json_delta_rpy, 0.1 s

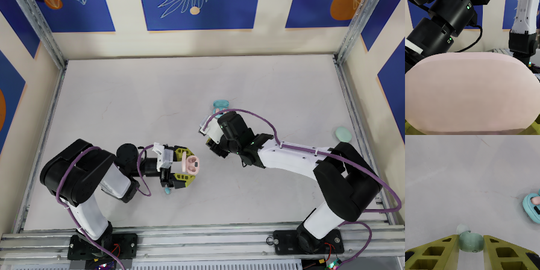R 320 -32 92, 57 45 -69, 77 -58 26, 20. L 193 35 139, -2 -100 0, -100 2 1, 58. Camera -179 -1 959, 51 0 -86, -2 -100 -2

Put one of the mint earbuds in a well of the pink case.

{"right": {"position": {"x": -5.1, "y": -2.9, "z": 8.5}, "rotation": {"roll": -1.9, "pitch": -1.5, "yaw": 3.1}, "grip": 0.19}, "left": {"grip": 0.51}}
